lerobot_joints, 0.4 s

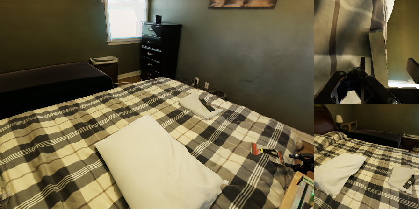R joints -118 81 22 -81 30 95 -61, 147 -445 1, 87 47 -12, 12 3 99, 66. Camera 195 553 698, 65 -57 -51, -64 -77 5
{"j1.pos": -118.1, "j2.pos": 81.1, "j3.pos": 21.8, "j4.pos": -81.5, "j5.pos": 30.2, "j6.pos": 94.9, "j7.pos": -60.7, "grip.pos": 76}

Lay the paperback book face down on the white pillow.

{"j1.pos": -117.4, "j2.pos": 85.9, "j3.pos": 23.8, "j4.pos": -78.9, "j5.pos": 30.7, "j6.pos": 94.8, "j7.pos": -61.8, "grip.pos": 75}
